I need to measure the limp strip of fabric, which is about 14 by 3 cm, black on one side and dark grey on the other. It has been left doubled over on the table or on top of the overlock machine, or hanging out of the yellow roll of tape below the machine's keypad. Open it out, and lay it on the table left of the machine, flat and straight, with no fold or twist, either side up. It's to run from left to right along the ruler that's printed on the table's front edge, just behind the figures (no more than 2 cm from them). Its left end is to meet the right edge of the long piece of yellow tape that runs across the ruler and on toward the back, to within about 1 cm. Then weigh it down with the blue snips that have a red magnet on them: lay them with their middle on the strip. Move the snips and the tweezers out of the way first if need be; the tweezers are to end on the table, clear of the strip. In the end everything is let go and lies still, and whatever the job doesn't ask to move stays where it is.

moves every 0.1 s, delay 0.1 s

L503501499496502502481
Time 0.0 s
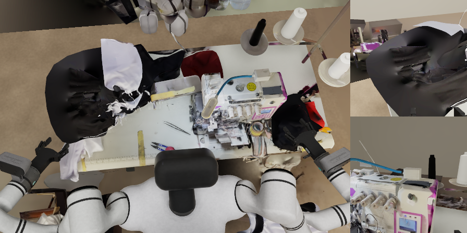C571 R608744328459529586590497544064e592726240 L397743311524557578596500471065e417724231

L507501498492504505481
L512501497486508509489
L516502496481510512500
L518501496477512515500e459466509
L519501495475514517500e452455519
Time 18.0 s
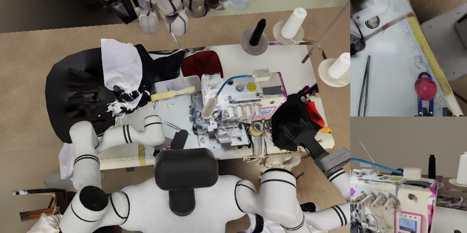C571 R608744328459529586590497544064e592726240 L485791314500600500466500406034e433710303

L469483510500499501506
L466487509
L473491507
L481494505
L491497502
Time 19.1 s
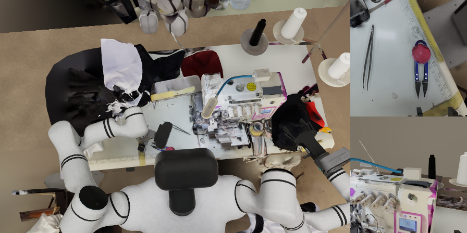C571 R608744328459529586590497544064e592726240 L472784318499600500467500406045e423705302

L535519489
L532518490
L523515493
L511514497
L506514498
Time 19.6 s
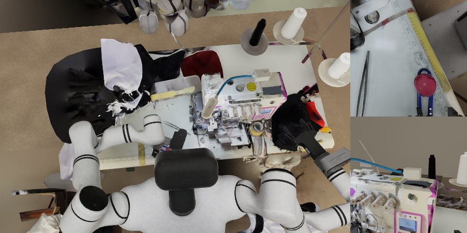C571 R608744328459529586590497544064e592726240 L484793314499600500467500406045e433710303

L501509500
L501503499
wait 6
L501503499
L501504499
L500500500
hold
L500500500
L500499499
hold
L500499500
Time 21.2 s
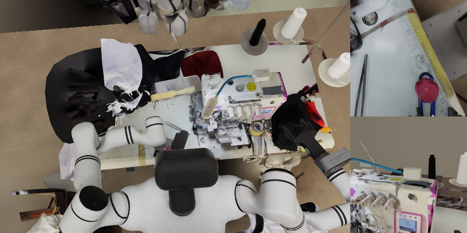C571 R608744328459529586590497544064e592726240 L485795314500600500466500406045e434712302

hold
L499499500500500500460
L499499500500500500460
L500500500500500500467
L500500500500500500487
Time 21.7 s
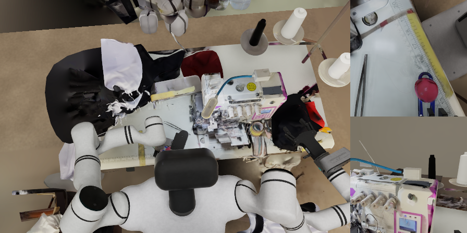C571 R608744328459529586590497544064e592726240 L485795314500600500466500406007e434711302

hold
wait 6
L500492500500500500540
L500485500500500500540
L489481504501500500536
L478480507501500500517
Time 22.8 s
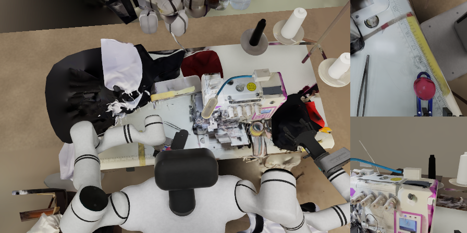C571 R608744328459529586590497544064e592726240 L485790314500600500466500406034e433710303

L469483510500499501506
L467487510
L474492508
L481495505
L491497502
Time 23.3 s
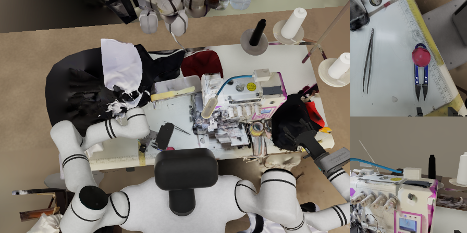C571 R608744328459529586590497544064e592726240 L472783318499600500466500406045e423705302

L497499501
hold
hold
L508505497
L515509495
L528515492
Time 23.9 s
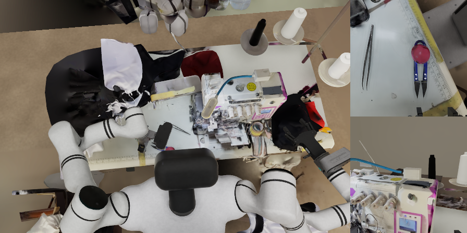C571 R608744328459529586590497544064e592726240 L472784318499600500467500406045e423705302

L536519491
L532518491
L523515493
L512514497
L506514499
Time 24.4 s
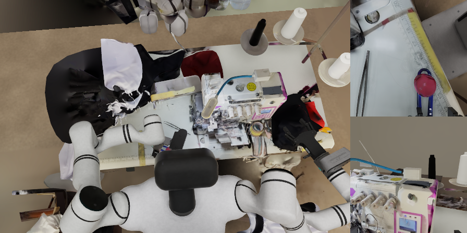C571 R608744328459529586590497544064e592726240 L484793314499600500467500406045e433711303

L501508500
L500503499
L500502499
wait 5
L500503499
L500505499
L500500500
hold
hold
L500499499
L500498499
hold
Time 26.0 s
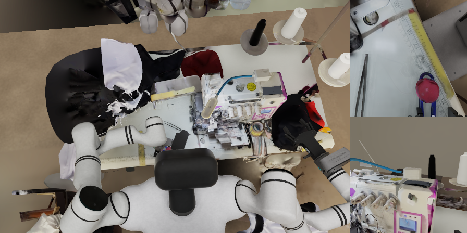C571 R608744328459529586590497544064e592726240 L485795314499600500467500406045e435712302

L500499501
L500498501
L499499501500500500460
L500499501500500500460
L500500500500500500468
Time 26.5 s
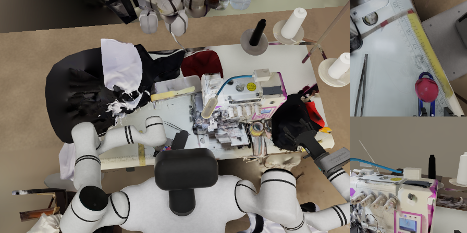C571 R608744328459529586590497544064e592726240 L485794314499600500467500406023e434712302

L500500500500500500487
hold
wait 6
L501497500500501500540
L501494501500502499540
L502494503500501499538
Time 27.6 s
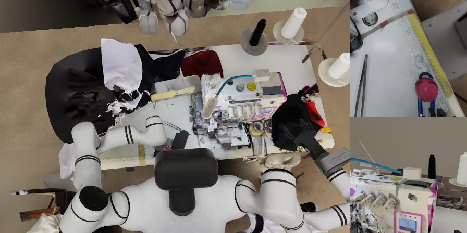C571 R608744328459529586590497544064e592726240 L485794314500600500466500406019e435711303

L502496504501500500519
L503498504501501500507
L504499504
L505501504
L505502503
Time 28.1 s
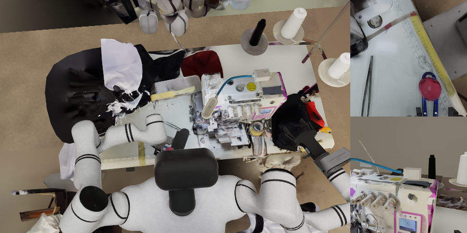C571 R608744328459529586590497544064e592726240 L486793316500600501465500406047e435710303

L504506502
L502510501
L501507500
L500502499
hold
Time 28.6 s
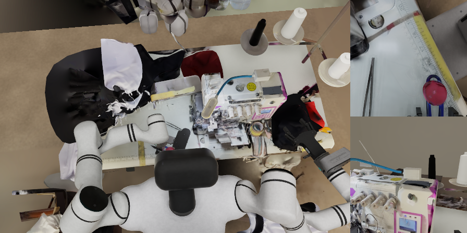C571 R608744328459529586590497544064e592726240 L487795317500600501465501406047e436711303

hold
L500502500
L500503500
L501504499
L501504499
L500504500
L500504500
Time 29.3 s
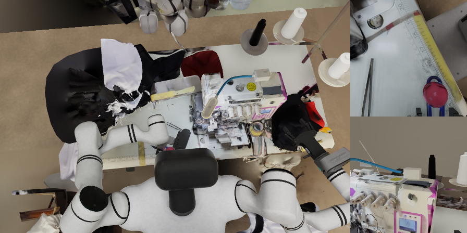C571 R608744328459529586590497544064e592726240 L487796317500600501465501407047e437712303

L500500500
hold
L500500500
L500499500
hold
L500498500
L500498500
L500499500500500500460
L500499500500500500460
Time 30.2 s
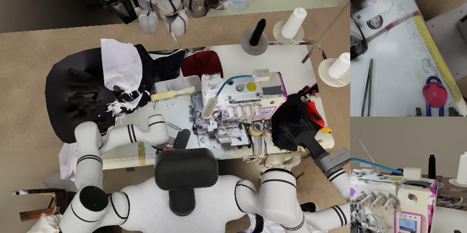C571 R608744328459529586590497544064e592726240 L487796316500600500465501407041e437712303

L500499500500500500465
L500499501500500500475
L500499501500500500475
L500500500500500500475
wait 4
L499491500
L499483500
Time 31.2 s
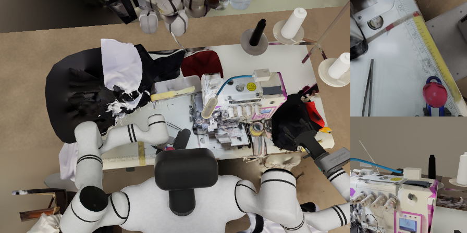C571 R608744328459529586590497544064e592726240 L487795316500600500465500406026e436711303

L492477500501500499490
L484476498502500498490
L465486496505498496490
L451495494507497494490
L441501492507496494490
